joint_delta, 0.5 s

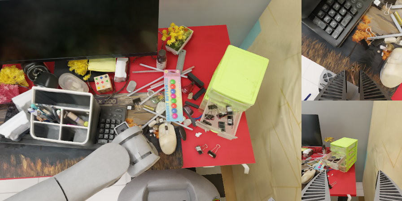R joints -143 4 9 -166 4 -25 6, 352 -267 250, 93 -2 -38, -1 -100 2, 119. L joints -18 35 117 -92 -175 1 61, 494 117 47, 3 1 -100, 49 -87 1, 31. Camera 429 84 841, 32 -2 -95, -7 -100 0

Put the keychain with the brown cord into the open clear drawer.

L551485482549534518487494
